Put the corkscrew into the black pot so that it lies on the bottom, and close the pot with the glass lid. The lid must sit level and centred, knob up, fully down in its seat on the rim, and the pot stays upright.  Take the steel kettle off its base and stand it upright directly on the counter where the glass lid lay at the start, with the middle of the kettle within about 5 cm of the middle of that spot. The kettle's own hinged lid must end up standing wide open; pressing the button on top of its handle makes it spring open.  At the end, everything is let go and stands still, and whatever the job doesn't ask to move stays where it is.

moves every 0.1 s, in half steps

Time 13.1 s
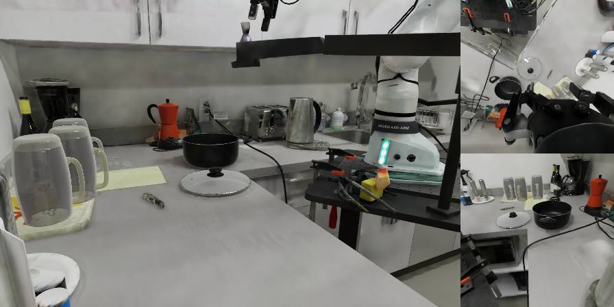C515 R520473478477597488454479414088e654413468

R486516496500502498462
R473532494501504496462
R455552489501508496464
R439568486503510494475
R435572486503512494485
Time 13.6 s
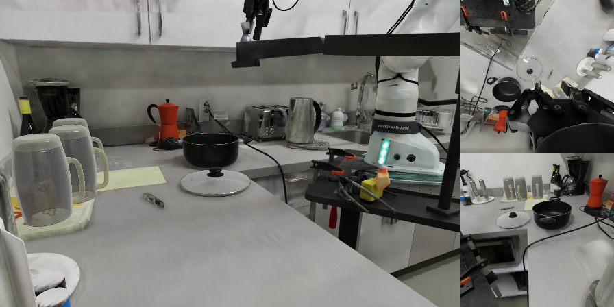C515 R515480476479597489452480415053e649411469

R433574487503512492495
R431572491505514493500
R428570493505514493500
R440548497505512495500
R436548494503512494500
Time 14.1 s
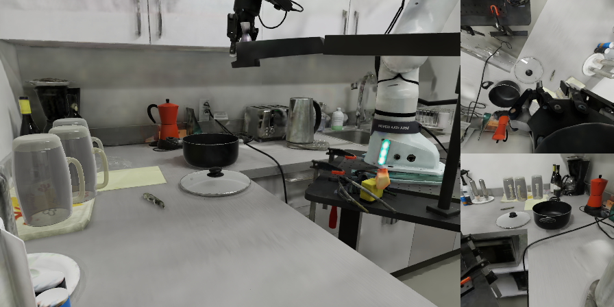C515 R506494473483598491446483417050e635408471

R432550495503512494500
R426558492503512494500
R438546494503510494500
R434550492503510494500
R431552491503512494500
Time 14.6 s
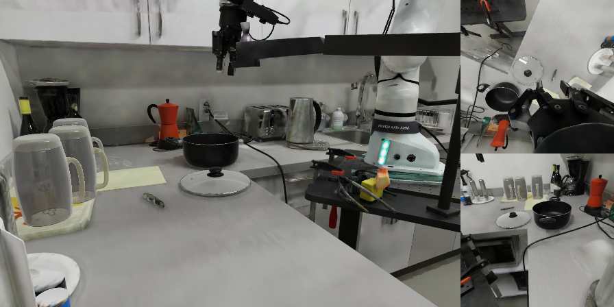C515 R497505471486599493442486420050e621407475

R423558490503514494500
R434546492503510494500
R433552489501510494500
R429554491501512494500
R423562488503514494500
